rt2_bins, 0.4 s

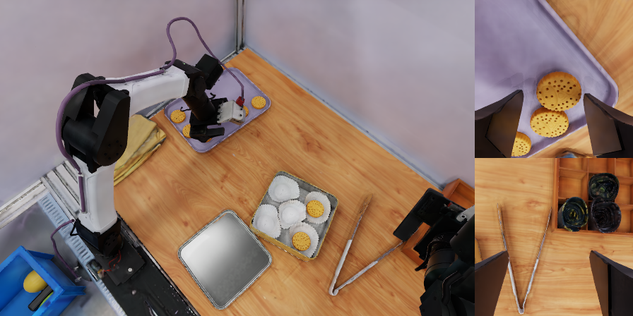R 468 -196 274, 82 -7 -57, 5 -98 19, 86. L 404 380 30, 19 -23 -95, -76 -65 0, 66. Camera 156 2 764, 31 30 -90, 71 -71 0

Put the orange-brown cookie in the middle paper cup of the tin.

0 128 128 128 128 128 128 0 128 128 128 128 128 128 60
